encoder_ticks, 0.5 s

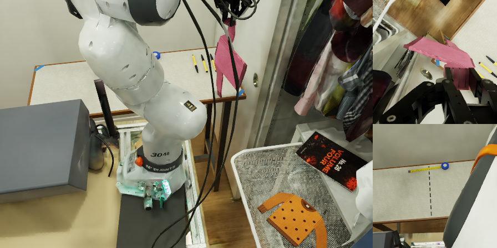R joints 49 -26 9 -136 4 110 11, 359 -213 354, -1 0 -100, 70 72 0, 27. Camera -564 -47 932, 65 -2 -76, -3 -100 0
2610,1753,2148,506,2094,3304,2171,27

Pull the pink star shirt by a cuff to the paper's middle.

2638,1841,2216,586,2105,3316,2263,0
